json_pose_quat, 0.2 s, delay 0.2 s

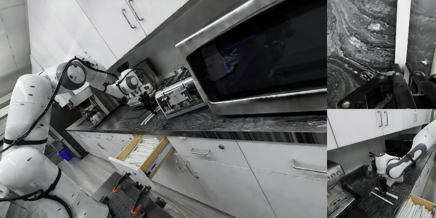R 643 282 18, -1 0 -100, -8 100 0, 9. Camera 130 -686 371, 50 81 -32, 62 -58 -53
{"arm": {"position": [0.643, 0.282, 0.018], "rotation": [0.003, 0.041, -0.999, 0.000], "gripper": 0.009}}

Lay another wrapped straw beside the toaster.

{"arm": {"position": [0.645, 0.284, 0.020], "rotation": [0.000, 0.029, -1.000, -0.002], "gripper": 0.008}}
